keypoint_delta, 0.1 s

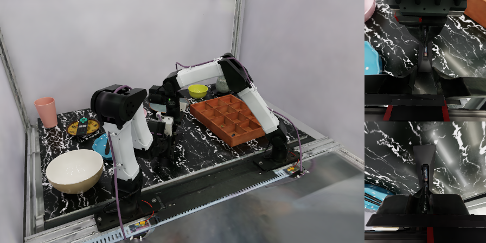R -45 666 1002, 2 99 12, 96 1 -28, 1. L -65 685 927, 24 47 85, 96 -1 -27, 44. Camera 705, 0 51 86, 100 0 0

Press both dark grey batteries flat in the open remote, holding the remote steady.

R502500500500500499509499497 L500500500487500503513500496
